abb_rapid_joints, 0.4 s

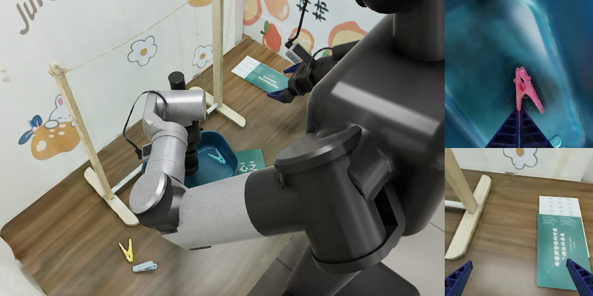R joints 24 -13 7 -134 -12 48 -93, 338 -223 106, 79 11 -60, 15 -99 2, 103. L joints -50 34 -51 -83 54 84 -8, 364 125 23, 0 0 -100, 74 -67 0, 3. Camera -40 459 929, 36 -41 -84, -76 -65 0
T_ROB_R: MoveAbsJ [24.2,-12.9,7.1,-134.0,-11.7,48.2,-93.2], vmax, fine, tool0;
T_ROB_R: g_MoveTo 103.4;
T_ROB_L: MoveAbsJ [-50.2,34.1,-51.4,-82.6,54.4,84.4,-8.4], vmax, fine, tool0;
T_ROB_L: g_MoveTo 3.3;

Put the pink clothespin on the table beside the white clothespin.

T_ROB_L: MoveAbsJ [-50.7,35.7,-50.4,-85.9,55.5,86.8,-9.9], vmax, fine, tool0;
T_ROB_L: g_MoveTo 14.6;
